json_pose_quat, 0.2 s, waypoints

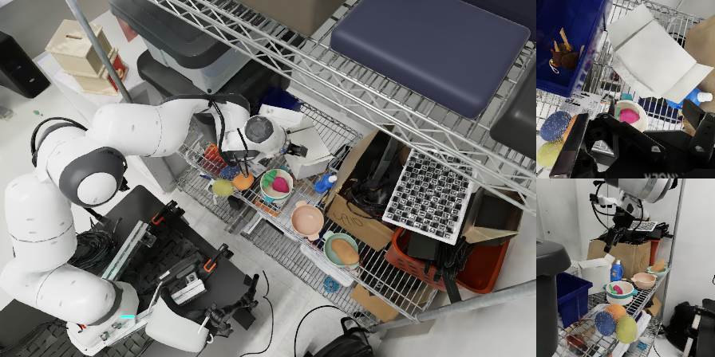R 726 -83 230, 43 7 -90, 36 -93 10, 88. Camera 238 -465 1251, 32 31 -89, 67 -74 -2
{"arm": {"position": [0.726, -0.083, 0.230], "rotation": [0.009, 0.956, 0.190, 0.224], "gripper": 0.088}}

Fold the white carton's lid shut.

{"arm": {"position": [0.704, -0.075, 0.236], "rotation": [-0.002, 0.958, 0.188, 0.216]}}
